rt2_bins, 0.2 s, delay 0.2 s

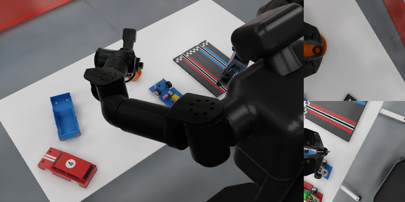R 312 -174 142, 29 17 -94, -51 86 0, 7. L 636 1 66, 47 -47 -74, -71 -71 0, 18. Camera -280 566 1170, 51 -36 -78, -59 -81 -1

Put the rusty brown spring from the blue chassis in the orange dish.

0 128 128 128 128 128 128 255 129 128 123 128 128 128 241
